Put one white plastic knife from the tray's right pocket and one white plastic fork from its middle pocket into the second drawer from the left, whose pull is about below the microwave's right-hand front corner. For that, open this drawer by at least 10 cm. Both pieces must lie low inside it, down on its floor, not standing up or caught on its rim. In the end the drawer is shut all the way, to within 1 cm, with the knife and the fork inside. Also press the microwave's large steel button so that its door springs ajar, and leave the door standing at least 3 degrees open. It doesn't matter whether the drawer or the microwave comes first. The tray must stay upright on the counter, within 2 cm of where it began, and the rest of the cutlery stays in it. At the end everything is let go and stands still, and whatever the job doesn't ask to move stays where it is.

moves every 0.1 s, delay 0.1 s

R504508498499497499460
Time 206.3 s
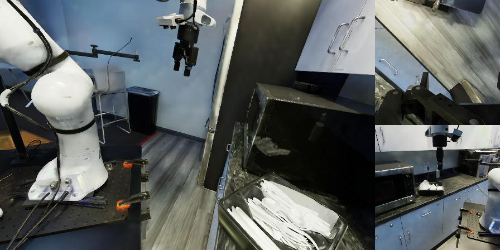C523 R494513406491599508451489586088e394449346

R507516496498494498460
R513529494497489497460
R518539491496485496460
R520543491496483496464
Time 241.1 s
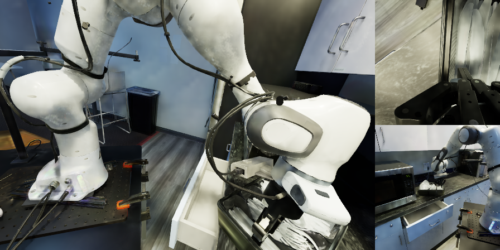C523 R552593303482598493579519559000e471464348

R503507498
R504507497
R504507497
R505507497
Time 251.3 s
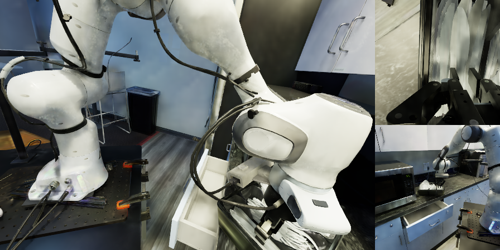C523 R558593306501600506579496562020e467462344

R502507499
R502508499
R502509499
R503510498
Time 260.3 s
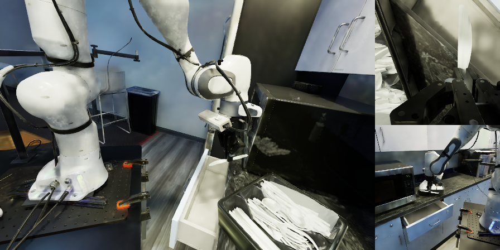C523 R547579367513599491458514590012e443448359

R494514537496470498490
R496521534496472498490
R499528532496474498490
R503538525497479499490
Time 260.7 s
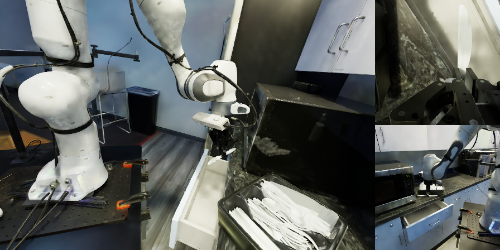C523 R545583378518598491435519574012e445449361

R506546519498483499490
R508544513499488500490
R510546510499490500490
R513547508499492499490
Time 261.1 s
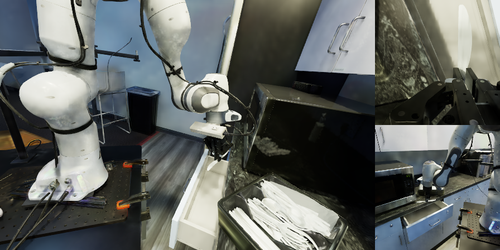C523 R544595383520598492425520564012e453453363

R515540507499494499490
R515541506499496498490
R515541505499497497490
R514542504499499496490
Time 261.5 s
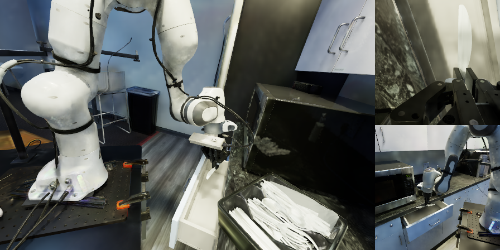C523 R545606385521597492422522558012e462458367

R513542503498500495490
R513541502499504495490
R514538502500507496490
R515535501502513496490
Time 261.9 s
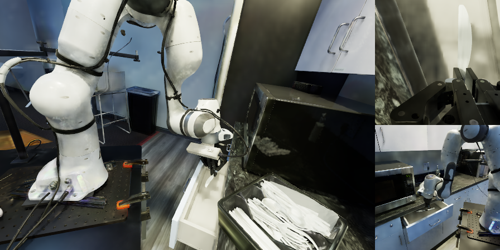C523 R545617385525597492424525560012e468464374

R517532499503517496490
R518531498504520496490
R518530498505522497490
R517530498505522497490
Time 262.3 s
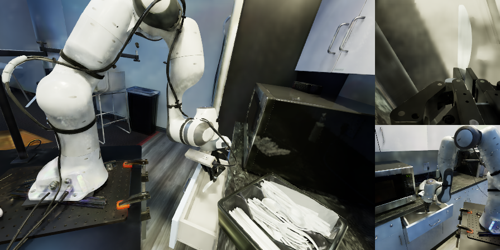C523 R546625385526596491436524573012e473471380

R516530498505521497490
R515530499505519497490
R514528499504517497490
R513523499503513498490
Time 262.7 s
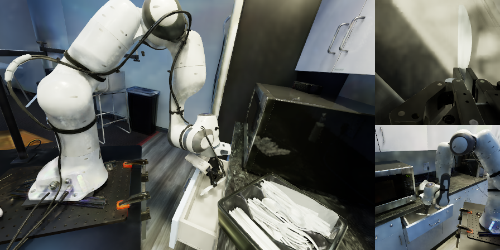C523 R548632384526596491451521585012e477476383

R512521500502510499490
R511518500502508499490
R510517501502508500490
R508517502502507500490
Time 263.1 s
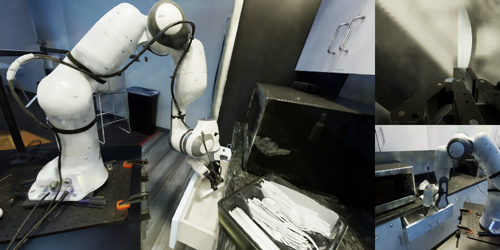C523 R549635383526596491458520589012e479480385

R507516503502506500490
R507516503503506500490
R507516502503506501490
R507514502503505501490
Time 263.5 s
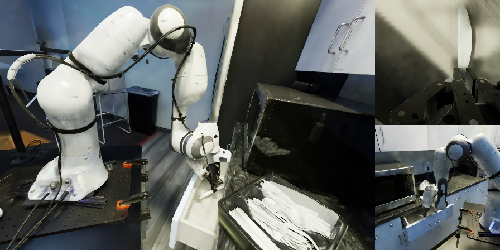C523 R549638384525596491462519590012e481482385

R507512501502504501490
R507509500502503500490
R506508501501503500490
R506507502501503500490
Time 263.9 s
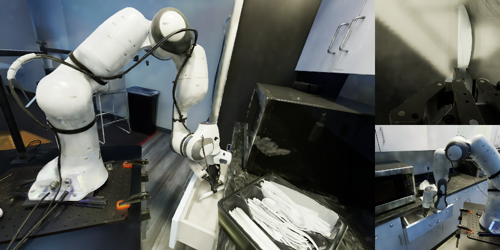C523 R550639384525597491463518591012e482483385

R505507502
R505507501
R503506500
R502504499
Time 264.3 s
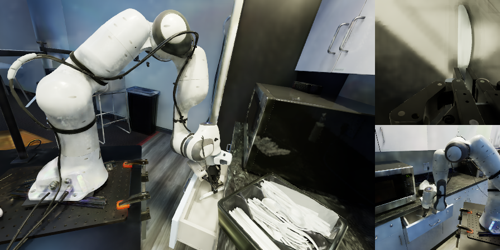C523 R551641384525597491465517592012e482484385

hold
hold
R499498500
R499498500
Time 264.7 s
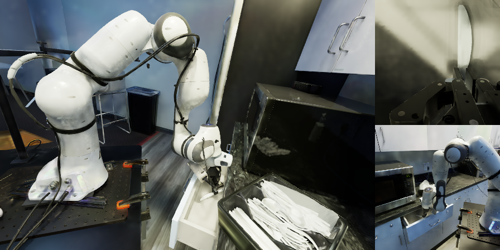C523 R551641384524597491465517592012e483485385

R499498500
R499498500
R499498500
R499498500
R499498500
R499498500
R499498500500499501514
R499498500500499501509
R499498499500499501508
R499498498
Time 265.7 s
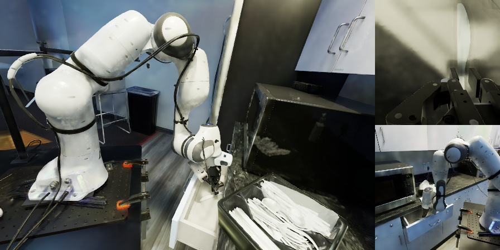C523 R551641385524597492465517592020e483485384

R499499498
R498499498
R498500499
hold
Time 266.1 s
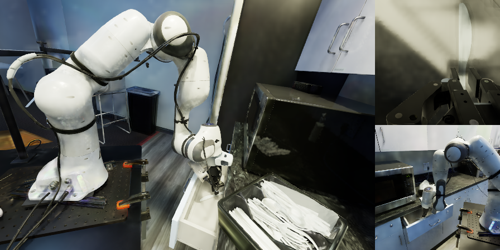C523 R551641384524597492465517592020e483485384

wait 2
R497497500500501500500
R495495501501503500500
R491487503502507501500
R486480504503511501500
R482469506505516502500
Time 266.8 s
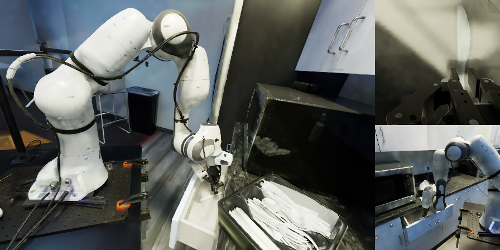C523 R550639384523597492467516593020e481482383

R479461507506520503500
R478450506506521504500
R478442504506521505500
R481434500506520504500
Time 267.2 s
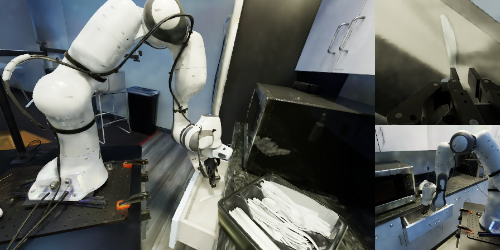C523 R546628387518598493482511598020e475472378

R482430497506519504500
R485429490505520504500
R487430485505522503500
R491432478505525503500
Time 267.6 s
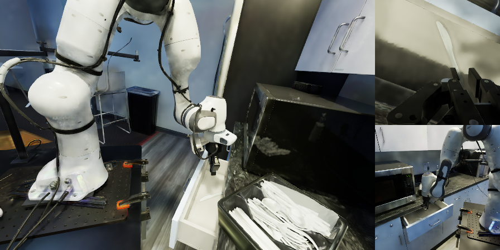C523 R543608384512599494498506600020e462459370

R493434473505528502500
R495436470504530502500
R497437469504531502500
R504444465504531502500
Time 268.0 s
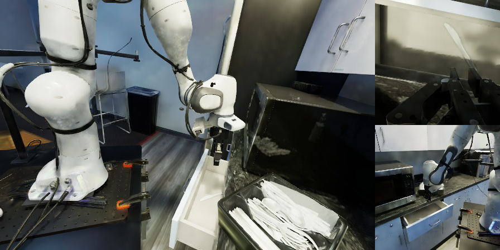C523 R541589375508600495522504597020e448451362

R511451462504530502500
R522466461504528501500
R531480462503525501500
R536491464503523501500
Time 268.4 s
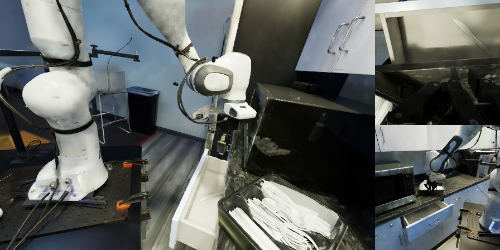C523 R543575363505600497545501589020e440448358

R539498465502522502500
R543502464502521502500
R545505463501521502500
R539506473501517502500
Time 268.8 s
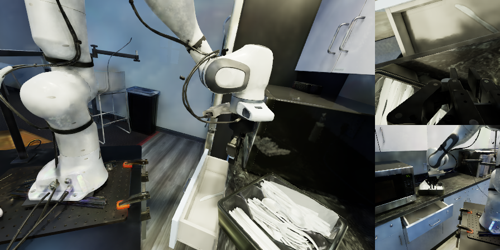C523 R550573352503600499560499580020e444449357

R539509472500517502500
R539511472501517502500
R540512470501517501500
R534511476500514501500
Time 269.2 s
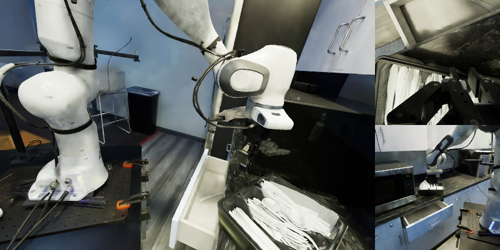C523 R557573344501600500569499572020e451452356

R530516480499512501500
R526519485499511501500
R524520487500510501500
R523520488500509500500
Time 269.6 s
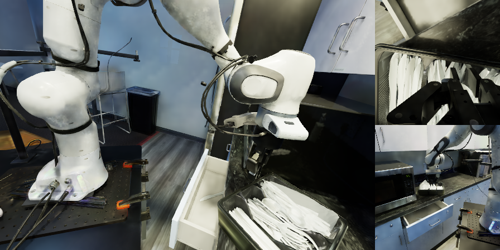C523 R561576339500600500574500568020e457454356

R521518488499508500500
R520515490499507500500
R519514492499507499500
R518514493499507499500
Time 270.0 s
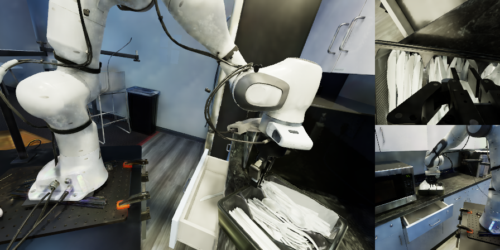C523 R563579337499600501576500565020e461456356

R517514493499506499500
R517515492499506499500
R517514493499506499500
R516511494499505498500
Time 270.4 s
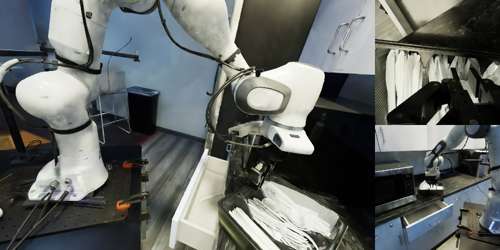C523 R564581336498600501577501564020e462457356

R516509495499505498500
R516508496499505498500
R516507496499505498500
R515507496498504498500
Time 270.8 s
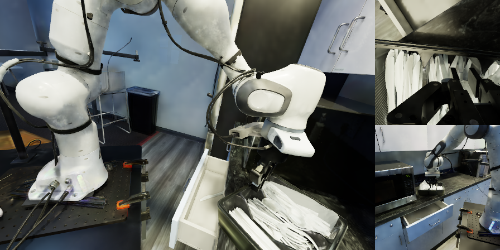C523 R564582336498600502577500563020e463458356

R514507496498504498500
R511506497498503498500
R507504499
R503501501
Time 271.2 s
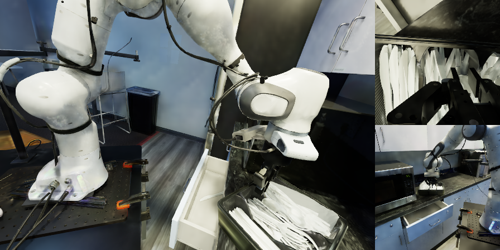C523 R568584334500600500579500561020e466460356

R500499502
R498498502
R498498500
R497498500
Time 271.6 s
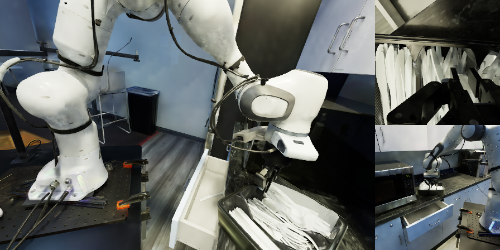C523 R568584335500600500580500560020e466460357

R497498500
R497498500
R497498501
R497498501
R497498501
R497499501
R497500501
R496500501
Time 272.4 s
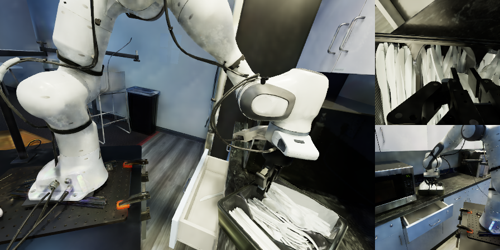C523 R568584335500600500580500560020e466460357

R497501501
hold
hold
hold
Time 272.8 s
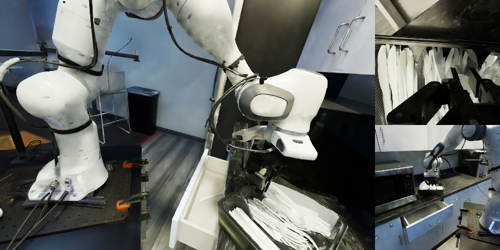C523 R567584335500600500580500560020e466460357

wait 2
R501504500
R501508499
R502515498
R502522497
R504524497
R505523497
